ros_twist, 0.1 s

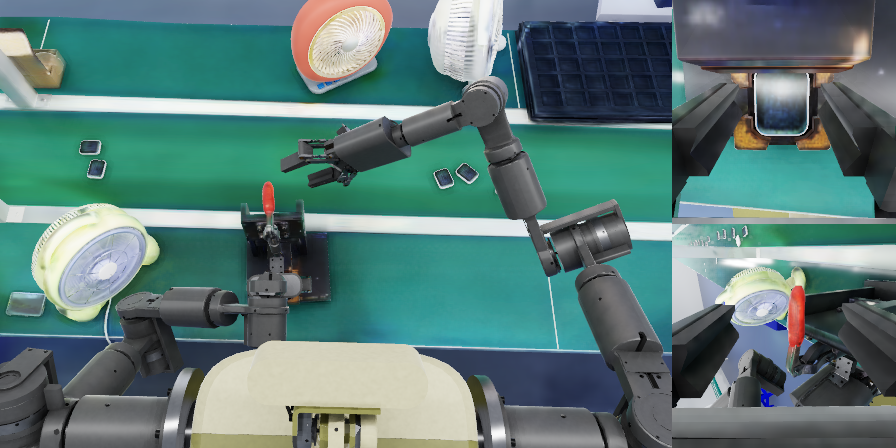R 451 74 314, -6 82 -57, 5 -57 -82, 65. L 323 116 45, 29 3 -96, 9 -100 0, 51. Camera -31 9 1236, 39 0 -92, 2 -100 1

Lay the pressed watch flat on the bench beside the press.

right_twist: {linear: {x: 0.000, y: 0.000, z: 0.000}, angular: {x: 0.00, y: 0.00, z: 0.00}}
right_gripper: {position: 0.067}
left_twist: {linear: {x: -0.013, y: -0.005, z: 0.001}, angular: {x: 0.00, y: 0.00, z: 0.00}}
left_gripper: {position: 0.053}
